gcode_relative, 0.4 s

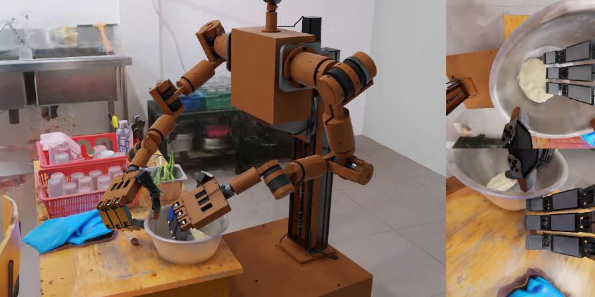R 546 100 91, -65 14 -75, -73 15 66, 13, tips -141 -58 124, -114 -77 118, -89 -101 115, -69 -127 103. L 389 179 103, -63 -37 -68, 55 42 -73, 68, tips -135 54 133, -165 134 124, -139 160 120, -109 182 116. Base. Camera 1067 1569 913, -45 -83 -34, -88 48 0

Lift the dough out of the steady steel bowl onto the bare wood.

T1 G91 G1 X1.3 Y0.0 Z1.8 A0.1 B-0.2 C-0.1 S11.6
T2 G91 G1 X6.4 Y-0.1 Z1.2 A1.1 B-1.1 C-0.7 S67.3
T2 M100 (ring) 0.6 -0.4 1.5
